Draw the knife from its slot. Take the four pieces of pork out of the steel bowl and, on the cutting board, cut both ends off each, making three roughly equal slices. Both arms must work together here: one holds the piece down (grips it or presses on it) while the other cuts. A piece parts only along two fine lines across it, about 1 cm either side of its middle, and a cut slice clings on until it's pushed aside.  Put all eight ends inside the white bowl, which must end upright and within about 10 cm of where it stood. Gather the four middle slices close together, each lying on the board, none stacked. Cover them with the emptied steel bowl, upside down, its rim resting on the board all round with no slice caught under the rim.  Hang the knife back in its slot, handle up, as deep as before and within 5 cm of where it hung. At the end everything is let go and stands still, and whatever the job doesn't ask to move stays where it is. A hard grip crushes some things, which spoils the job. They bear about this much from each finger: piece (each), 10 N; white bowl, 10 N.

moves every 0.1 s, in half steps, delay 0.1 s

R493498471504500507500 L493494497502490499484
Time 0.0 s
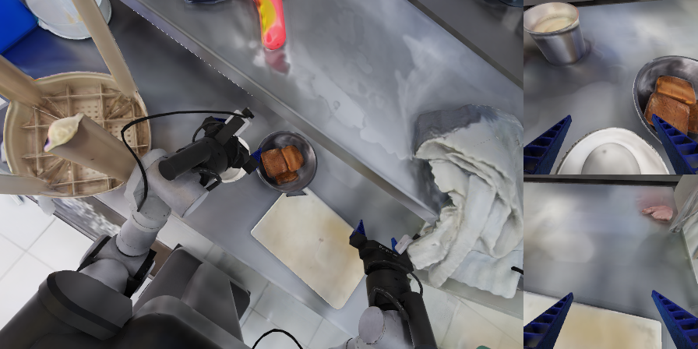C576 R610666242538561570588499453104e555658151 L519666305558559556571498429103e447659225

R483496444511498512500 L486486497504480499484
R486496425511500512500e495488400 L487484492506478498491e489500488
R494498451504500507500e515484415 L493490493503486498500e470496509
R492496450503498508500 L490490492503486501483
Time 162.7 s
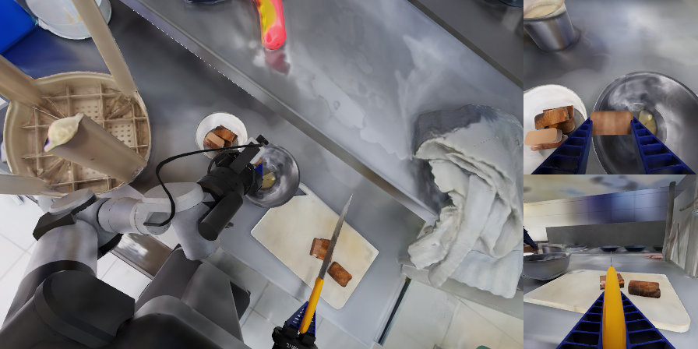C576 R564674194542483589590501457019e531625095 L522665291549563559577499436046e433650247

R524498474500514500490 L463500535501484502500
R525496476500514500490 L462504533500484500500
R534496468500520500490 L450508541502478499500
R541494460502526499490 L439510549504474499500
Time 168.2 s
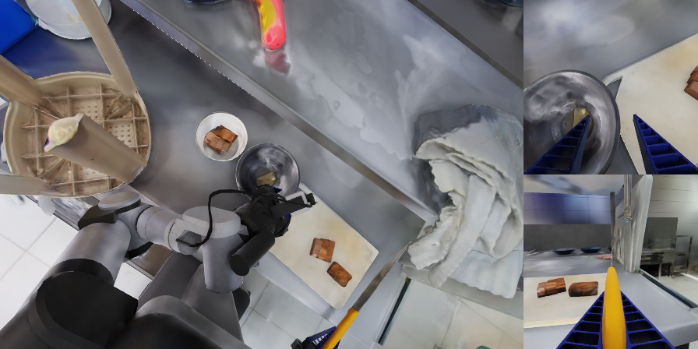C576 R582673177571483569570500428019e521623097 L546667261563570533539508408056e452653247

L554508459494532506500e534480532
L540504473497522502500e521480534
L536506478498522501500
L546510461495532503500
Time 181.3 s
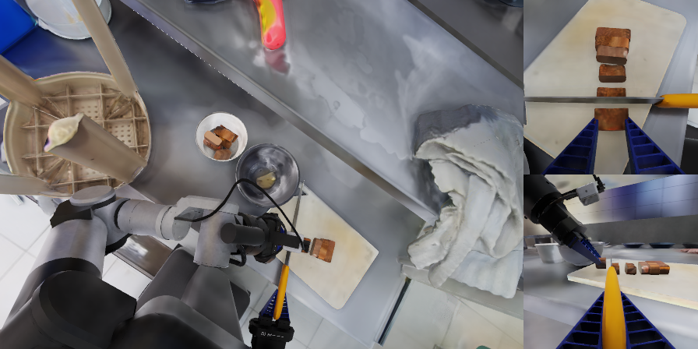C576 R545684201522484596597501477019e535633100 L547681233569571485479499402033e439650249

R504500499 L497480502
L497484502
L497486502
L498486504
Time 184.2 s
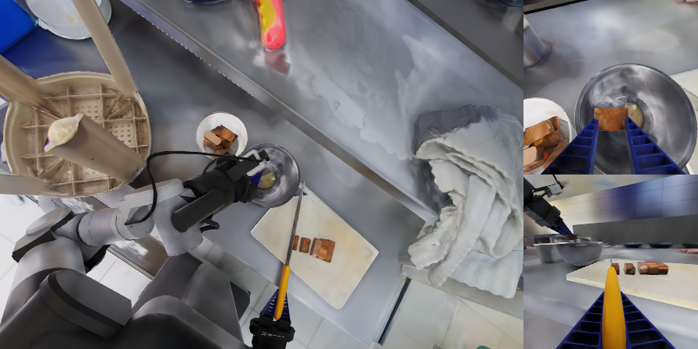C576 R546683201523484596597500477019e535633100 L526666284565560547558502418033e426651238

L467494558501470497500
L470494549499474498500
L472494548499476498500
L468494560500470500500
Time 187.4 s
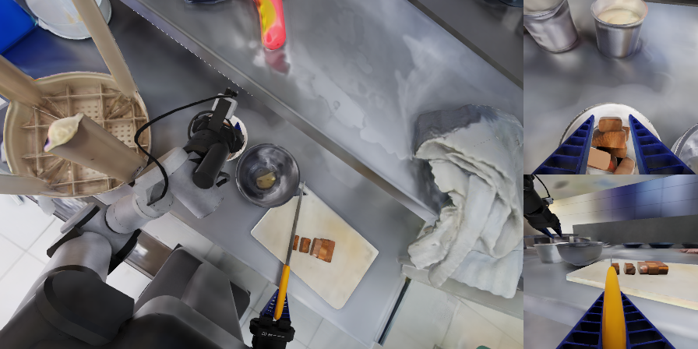C576 R546683201523484596597500477019e535633100 L506666315530563572592500461045e439654241

hold
hold
L519502475500512500500
L537502451501524502500
L543502442501526502500
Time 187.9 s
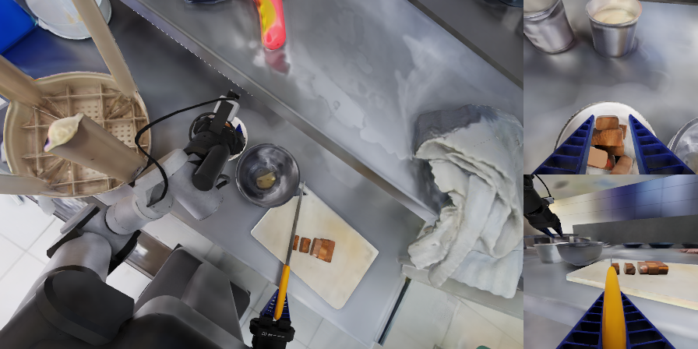C576 R546683201523484596597500477019e535633100 L509666313534563570590500457045e439654240

L541502443501526502500
L544502441499528503500
L541502443499526503500
L541500443499526503505
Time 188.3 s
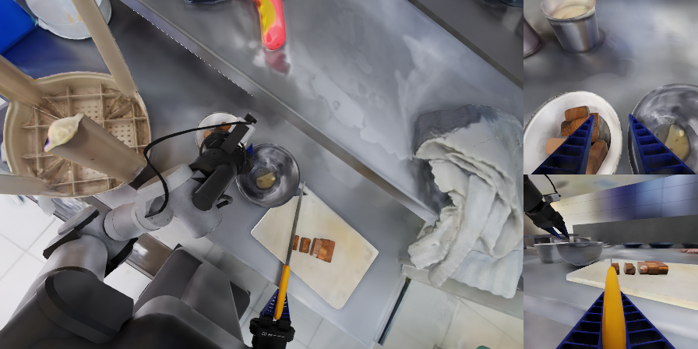C576 R546683201523484596597500477019e535633100 L518667301545564562580502440045e437654239

L543498442499528503505
L542498445501528502500
L541498443501526502500
L543500439499528503500
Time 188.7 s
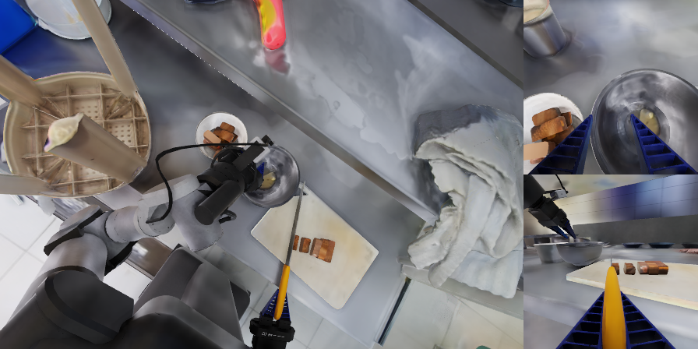C576 R546683201523484596597500477019e535633100 L526667289555565553567503426050e438654239

L541498443499528503500
L540500444499526503500
L539502440499528503500
L537500444498526501500
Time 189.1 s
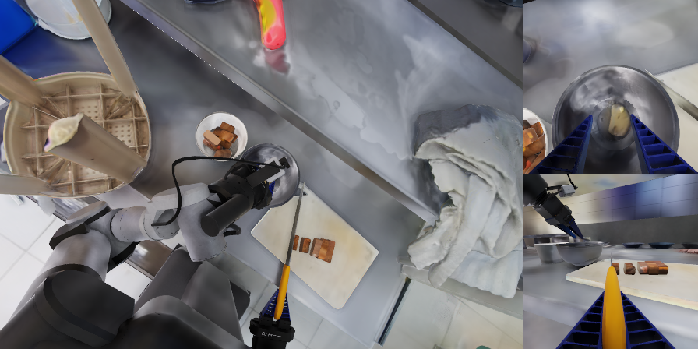C576 R546683201523484596597500477019e535633100 L535667277563566541551504414050e440654241

L538500445498526501500
L542500440499528503500
L540502444499526503500
L537502444498526504505
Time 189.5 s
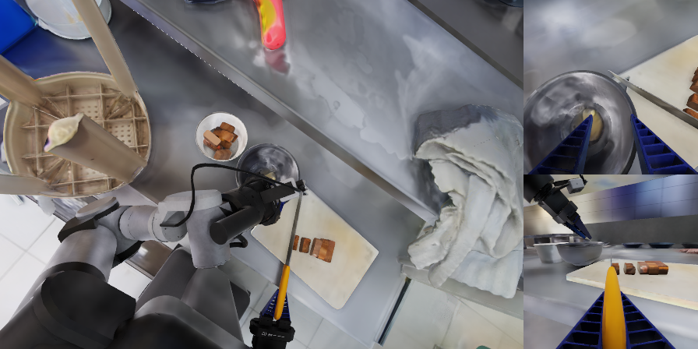C576 R546683201523484596597500477019e535633100 L543667266568568527534504406050e444653244

L540504441498528504505
L538502445499526503500
L538506445499526506500
L540508441497528507500
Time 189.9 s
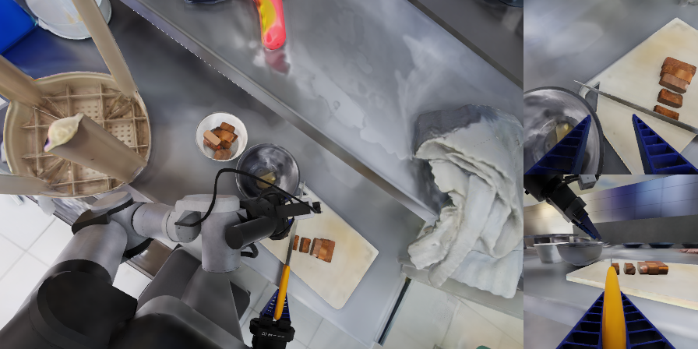C576 R546683201523484596597500477019e535633100 L550668254570570513515504401054e450653247

L535506448497524507500e535484530
L532512447499524506500e530482530
L531514450499526506500
L526516453499524506500
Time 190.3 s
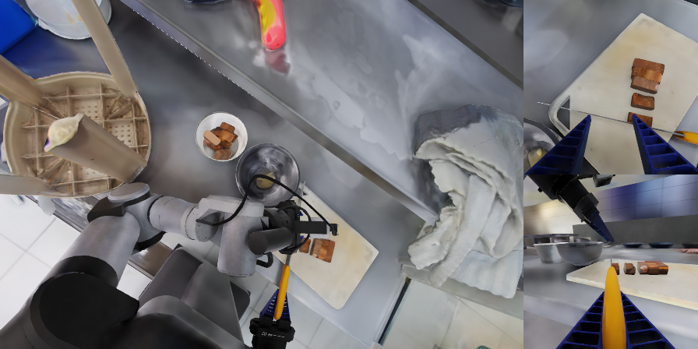C576 R546683201523484596597500477019e535633100 L557670243568573499496502400054e458650251

L518506473499512503500
L512508475498510501500
L511512473497512502500e511486519
L512512475498512504500e512484521
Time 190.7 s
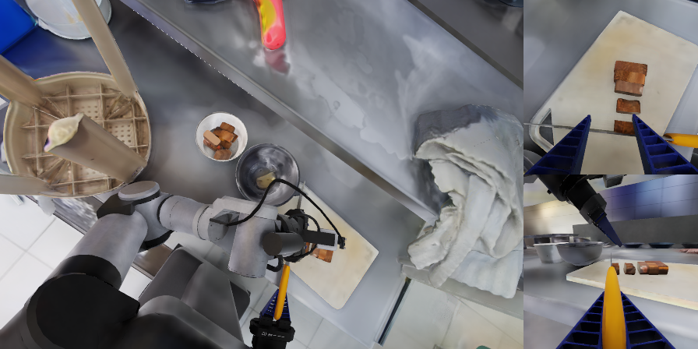C576 R546683201523484596597500477019e535633100 L561672236566575491485501401054e462649252

L509510484502510503500
L508506483500508500500
L506506484498506501500
L505506487498506501500
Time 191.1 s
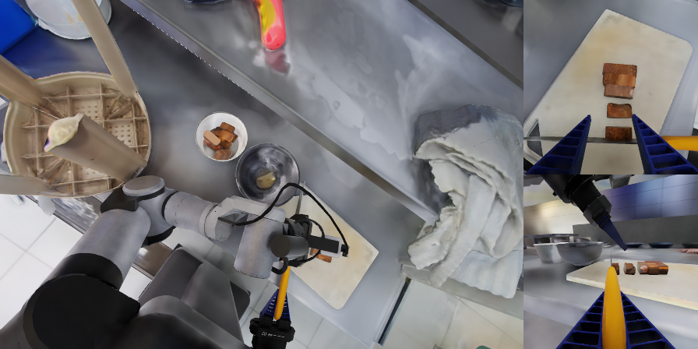C576 R546683201523484596597500477019e535633100 L563674233564576487479501402054e464647254

L507504486498506501500e508490512
L505504487498506501500e507488514
L504504492
L502504496
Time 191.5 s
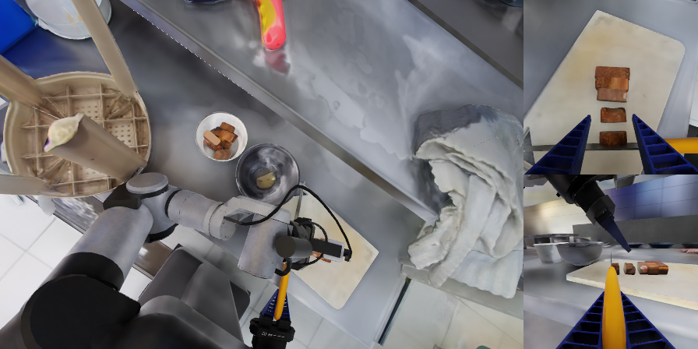C576 R546683201523484596597500477019e535633100 L564675230563576484475500403054e465646256

hold
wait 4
L508530497
L513558494500496500500
L503548493
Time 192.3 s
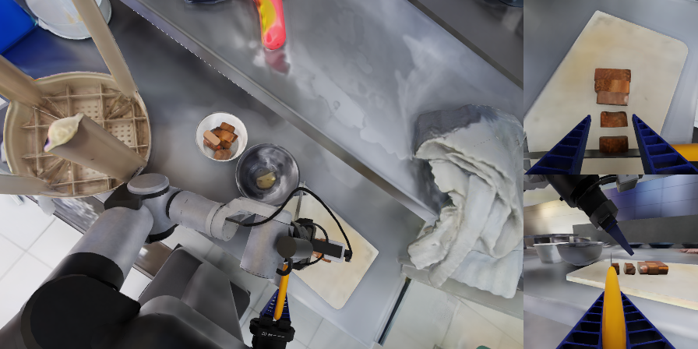C576 R546683201523484596597500477019e535633100 L566678230563576484475501403054e465646255

L498534494
L502534499
L497530499499500503495e492500503
L496512501499500503495e496496508
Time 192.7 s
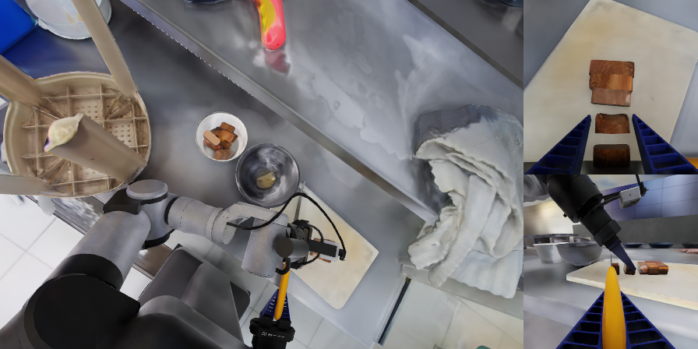C576 R546683201523484596597500477019e535633100 L566686229563576485476500403053e464648252

L498500504500500500495
L498502501500498500495
L498502501500498500495
L497502499500500500495
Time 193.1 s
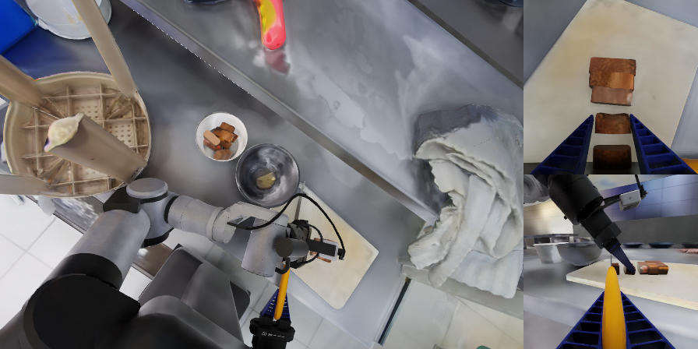C576 R546683201523484596597500477019e535633100 L566686229563576485477500403046e463648253

L497500499500500500495
L498500501500500500495
L498502501500500500495
L498502501500500500495
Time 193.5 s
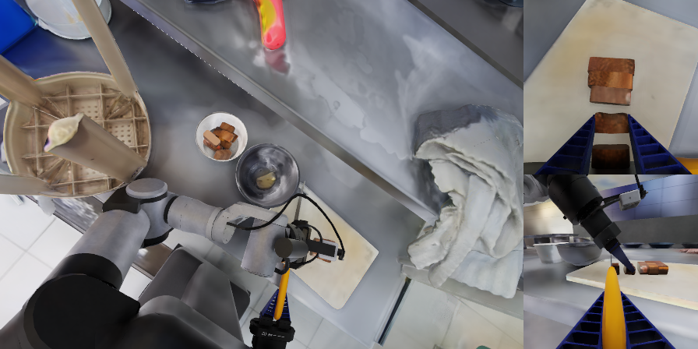C576 R546683201523484596597500477019e535633100 L566686229563576485477500403040e463648253

L500500500500500500495
L500500500500500500495
L500500500500500500495
L500500500500500500495
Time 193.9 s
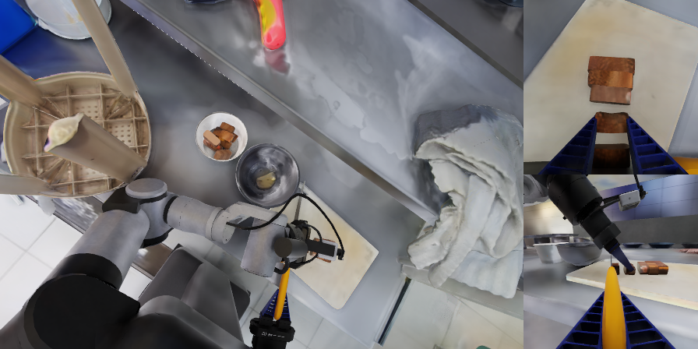C576 R546683201523484596597500477019e535633100 L566687229563576485477500403036e463648253

L500500500500500500508
hold
L500476500
L500454500
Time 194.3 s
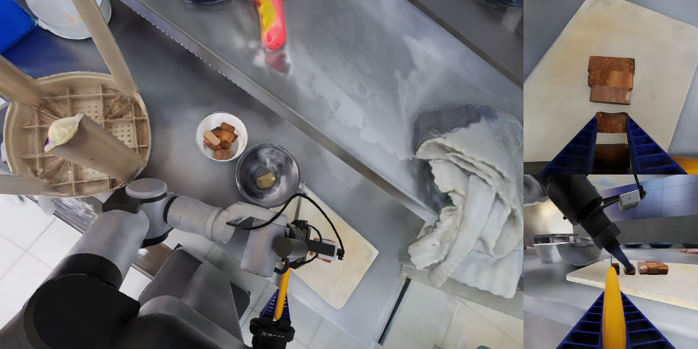C576 R546683201523484596597500477019e535633100 L566686229562577485477499403035e463648253

L506438501
L504438499
L504462499
L503484498
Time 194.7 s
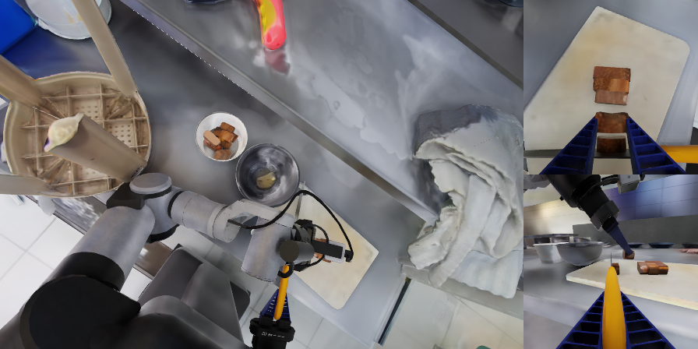C576 R546683201523484596597500477019e535633100 L566676229562577485477500403035e467646256

L501498497
L502498496
L503498498e503494508
L503498498e503494508
hold
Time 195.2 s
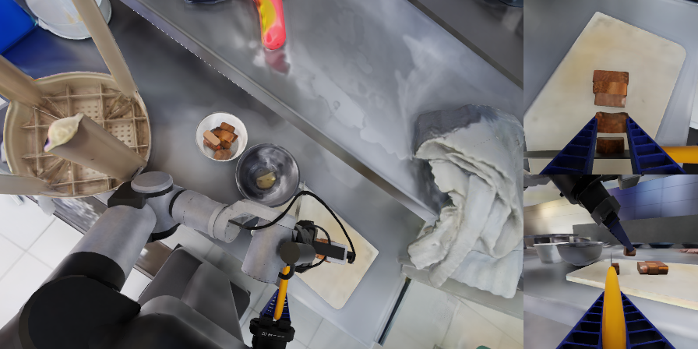C576 R546683201523484596597500477019e535633100 L566675229563576485477500403035e467645256

hold
hold
L495502518498486494500
L491502537498472487500
L480502542497466485500
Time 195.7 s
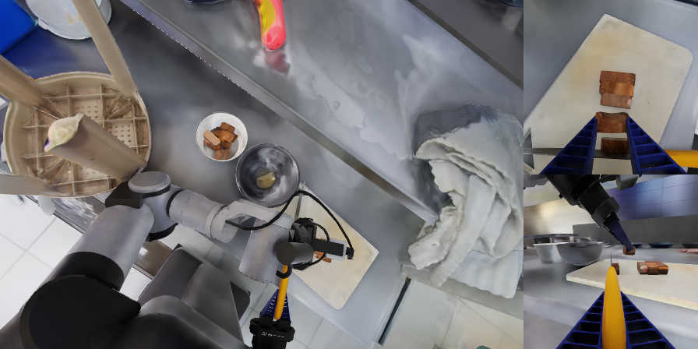C576 R546683201523484596597500477019e535633100 L566675232566574490484500401035e465646256

L478494542497466485500
L467486544498466487500
L460478549499466488500
R515500497498504501490 L456476549500468493500
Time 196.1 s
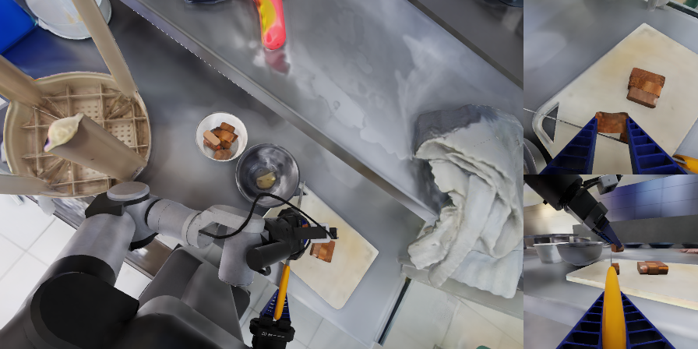C576 R546683201523484596597500477019e535633100 L561673242574567507510500400035e454650251

R530500494498506501490 L454474550501470494500
R530500494 L464478539502478496500
R528500495499504498490 L465482541501480497500
R531500496500506500490 L460482551501476497500
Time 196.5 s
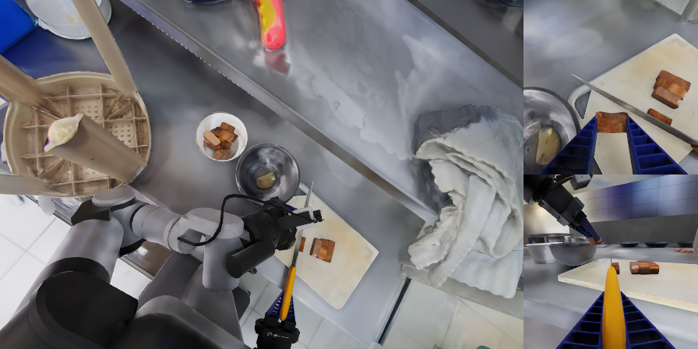C576 R550683200526485596597501474019e536632099 L553669252574564522529500404035e447652248

R533500495500506500490 L458482555502476496500
R530498494500506500490 L459488554501476497500
R533498495500506500490 L457492558502476499500e479504487
R533498495500506500490 L458492560502476499500
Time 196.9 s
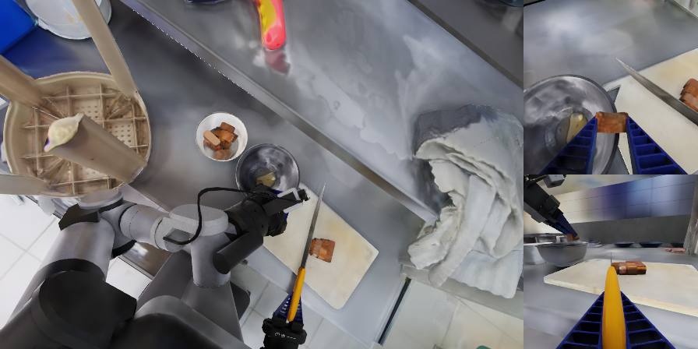C576 R557683199530485594595501470019e537632099 L544665264570562536545500411035e442652247

R519500497 L475496534500486500500
R506500498 L476498536500484500500
L465498552499478498500
L458500562501476497500
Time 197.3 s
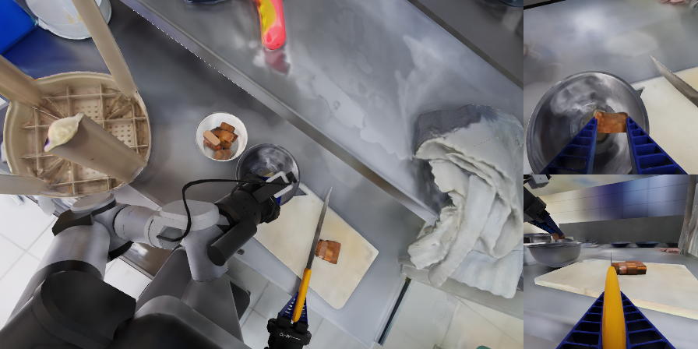C576 R560683199531485594595500468019e537632099 L538665273565562545557500418035e440652245

L474500537502486499500
R498488501 L472500533500484500500
R496476501 L460498549500478500500
R494468502 L453498559500476500500
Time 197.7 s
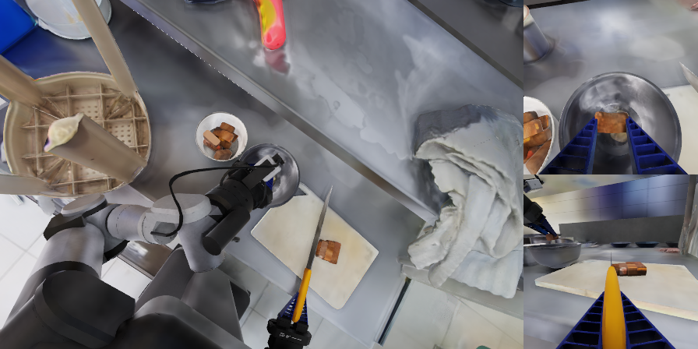C576 R559682199532485594595501468019e537631098 L532664282558561554568500426035e437652245

R497480502 L470500535500486500500
R506480494500504500490 L469502533500484500500
R513476487500508500490 L457502544500478500500
R516470484500510500490 L447500553500474500500
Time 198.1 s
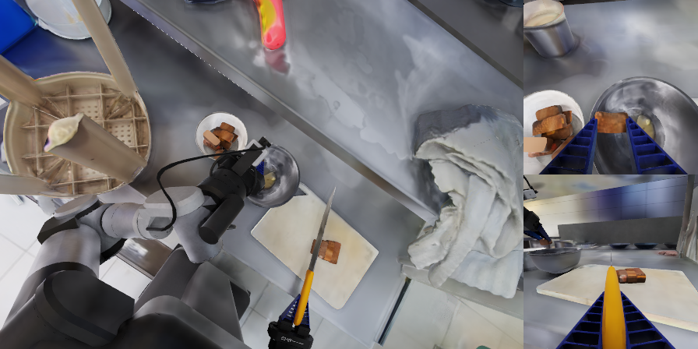C576 R560677198533485593594501466019e536628096 L524664291551560561577500436035e435651244

R510480490499506498490 L466500532500486500500
R519492482499512498490 L465504531500486500500e491502487
R530498470500518500490 L453508541500480500500e490504485
R534498465500522500490 L446510549498476501500
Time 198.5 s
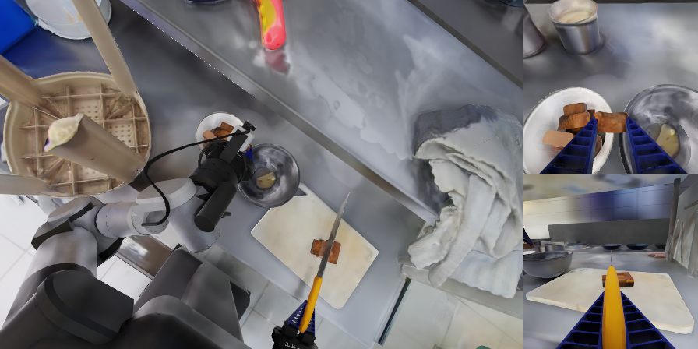C576 R564674195540485590591501459019e533624094 L516664300542560568585500447035e433651243

R521498478500514500490 L469506529500486500500
R525498473500516500490 L470518527494488502500
R539496461500524500490 L463532537491484504500
R532498466499520498490 L463526537493486504500
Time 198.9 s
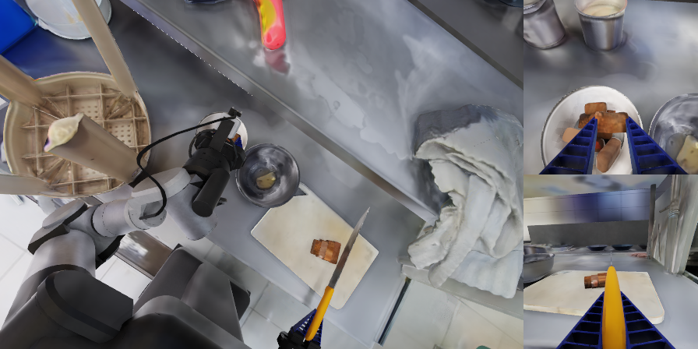C576 R570673188552485584585501447019e529623094 L508667307534563570590500457035e431651242

R534498465499522498490 L483536514495494503500
R541498458500526500490 L496548501494498502500
R532498466500520500490 L498544494494500502500
R513498487499508498490 L501518497497500499514
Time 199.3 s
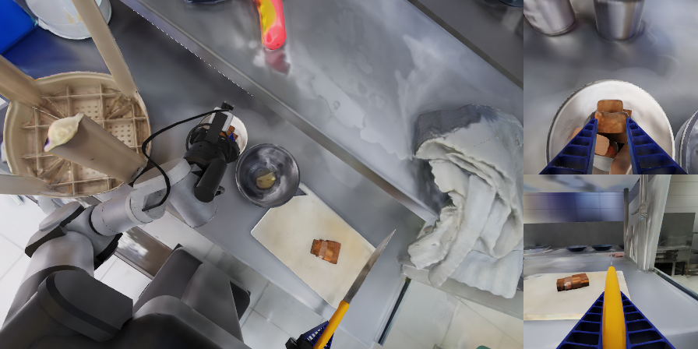C576 R577673181565485575575501434019e523622095 L504675310529566569592500462035e430651241

R503498498 L502506499498500501511
L502502499500500500506
hold
hold
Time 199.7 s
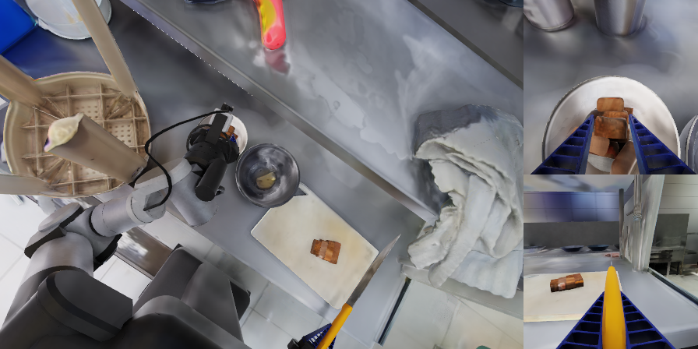C576 R578673180566485573574500433019e523622095 L504676310528567569592500462046e430651240

hold
L501484497502500499500
L502470499505500497500
L501466502505500497500
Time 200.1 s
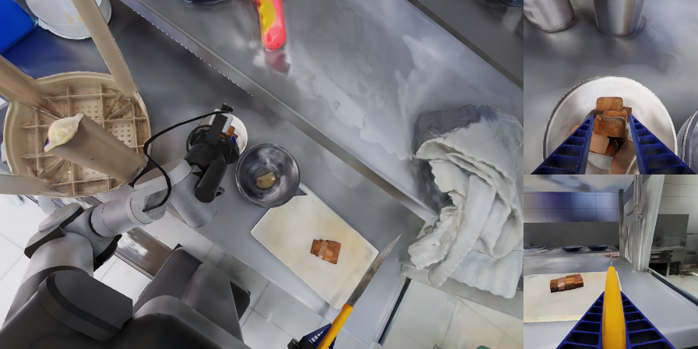C576 R578673180566485573574500433019e523622095 L504675309529566569592500461046e430651240

L499470503506500498500
L499474503
L499480503
L499482503504500499500e506504498
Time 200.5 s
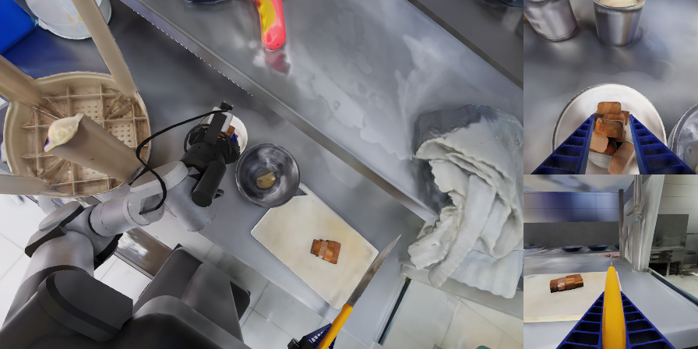C576 R578673180567485573574500433019e523622095 L504670309530564571592500462046e430651241

L499484503e506504494
L500488500
L498488501502500499500
L501488502
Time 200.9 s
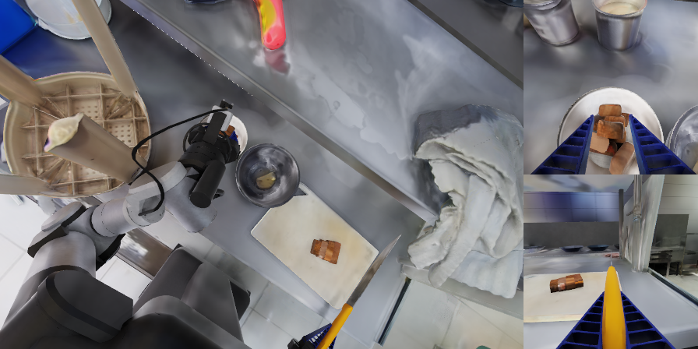C576 R578673180567485573574500433019e523622095 L504667310530562572592500462046e431652241

L501492502
hold
hold
hold
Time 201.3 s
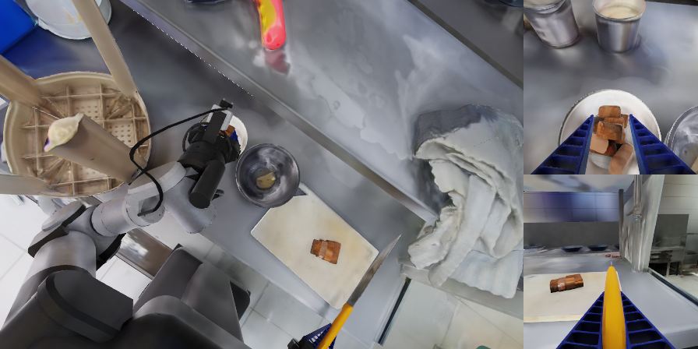C576 R578673180567485573574500433019e523622095 L504666310530562573592500462046e432652241

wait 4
R500498500e500500500
R506494498503500501490e500500500
R511488495504498499490e500498500
R517482493505498497490e501496497
R522476490507498496490e501496497
R525468488509496496490e501494497
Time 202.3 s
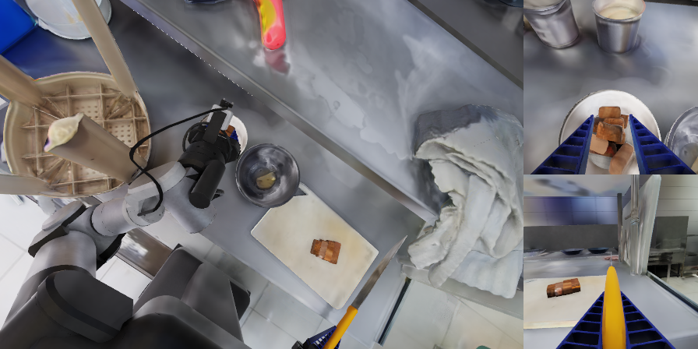C576 R581670178566482573575501433019e522621095 L504666310530562573592500462046e432652241

R529464485508494494490e499492496
R530458484510494493490e499490496
R532454483510492493490e501490494
R530450484508490494490e500486493
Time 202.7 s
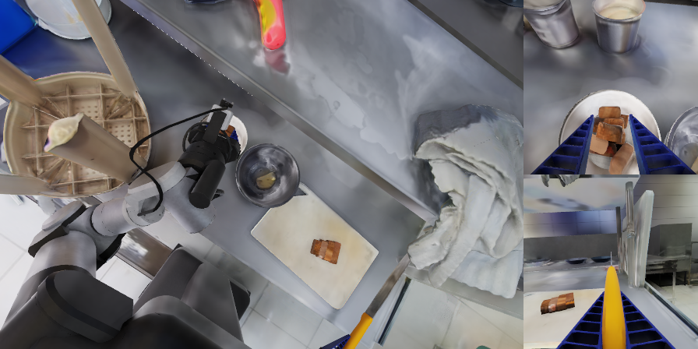C576 R587662176562475575578504437019e522619094 L504666310530562573592500462046e432652241

R529448483507488493490e500484493
R526446482506486494490e500484493
R526444482504484495490e500482493
R522444483502482496490e500480493
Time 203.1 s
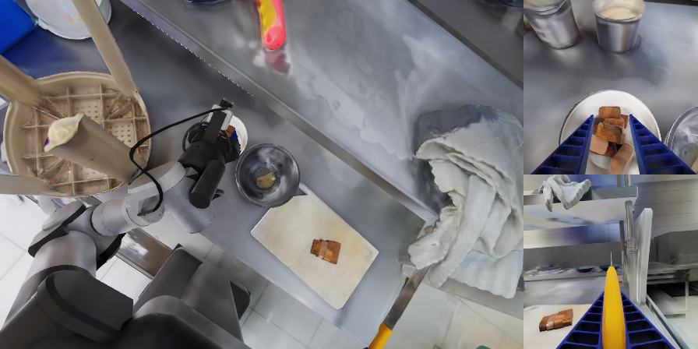C576 R593652172554469579583504445019e522616093 L504666310530562573592500462046e432652241

R519446482499480496490e502480492
R516448484495480496490e500478493
R513450487492478498490e499476491
R510452486489478502490e499474491
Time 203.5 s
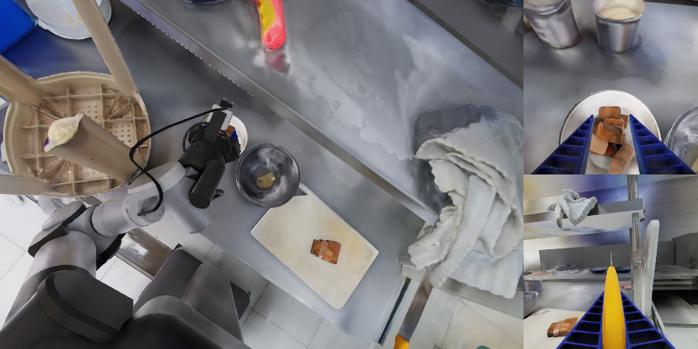C576 R596641169541470586591503458019e522612091 L504666310530562573592500462046e432652241

R507456486485480503490e497472492
R504462485482480505490e497472492
R502468484480482506490e498472494
R503472483476486507490e498470494
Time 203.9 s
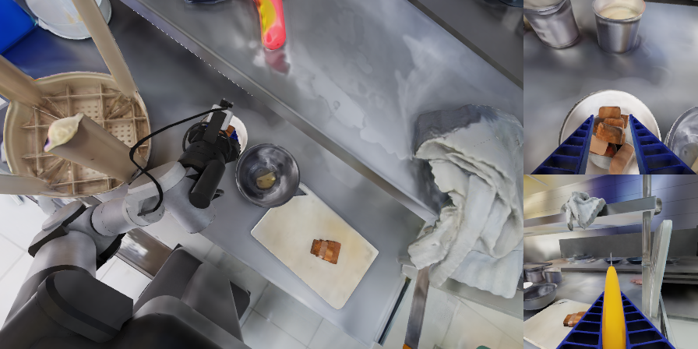C576 R597634166528481594596503472019e522606090 L504666310530562573592500462046e432652241

R503476483472488509490e497470495
R504480481471490510490e497470495
R505484479469492511490e499472496
R508486476466496511490e498470497
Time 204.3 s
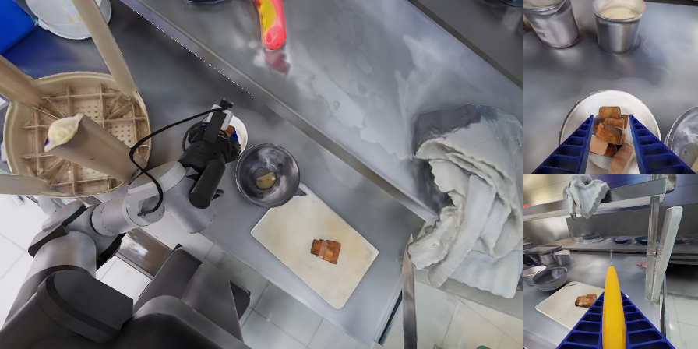C576 R597630162521503598598507479019e521600089 L504666310530562573592500462046e432652241

R509488474466500511490e496470498
R510490472466504511490e494470499
R513488469468508510490e494470499
R514488467468510510490e496472501
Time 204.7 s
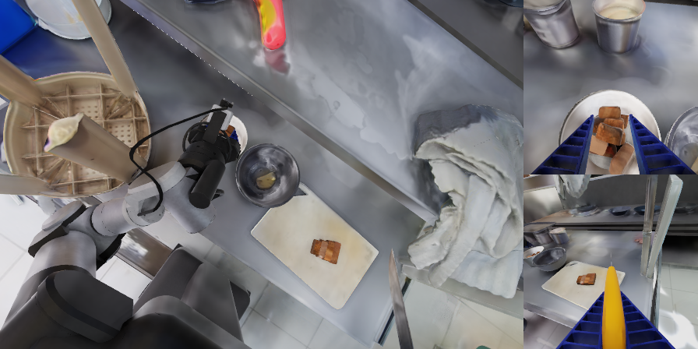C576 R599628156521528594596511476019e520595088 L504666310530562573592500462046e432652241

R515488465470512509490e496474501
R518486466470514506490e496474501
R518484466472516505490e496476501
R516482467473516504490e497478502
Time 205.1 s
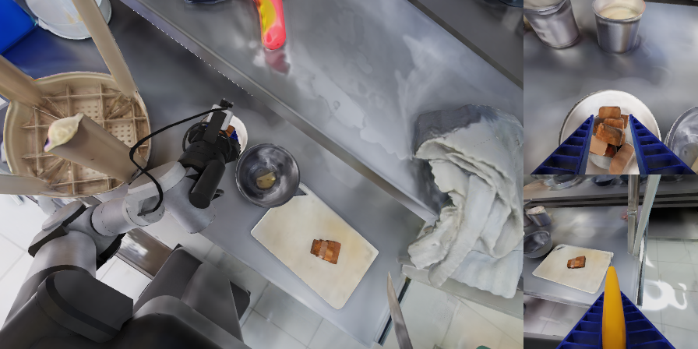C576 R602626149527550583593510464019e519589089 L504666310530562573592500462046e432652241

R516482470478516503490e497480502
R517482472481516501490e497480502
R516484474483516500490e497482502
R514484478486514500490e497486502
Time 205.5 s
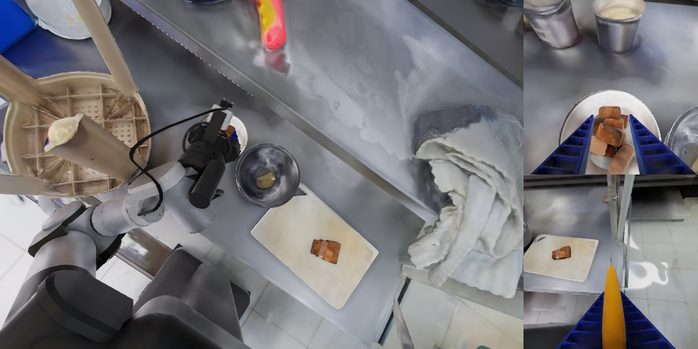C576 R605623143535563570587506452019e518585089 L504666310530562573592500462046e432652241

R512484482487512499490e498488501
R509486484490510500490e498490501
R507490488494506499490e500494500
R506494494e500496500
